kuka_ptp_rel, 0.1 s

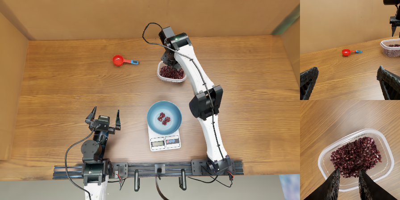R joints 22 144 147 -84 9 57, 498 -84 127, 23 -9 -97, -58 -81 -6, 27. L joints 1 1 1 -3 9 9, 242 223 185, 99 -15 -7, -15 -98 -15, 91. Camera 29 36 903, 34 0 -94, -3 -100 -1

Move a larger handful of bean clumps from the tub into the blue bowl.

R: PTP_REL {A1 -0.28, A2 3.09, A3 3.58, A4 -1.81, A5 -0.46, A6 2.52}
R: GRIP(25.6)
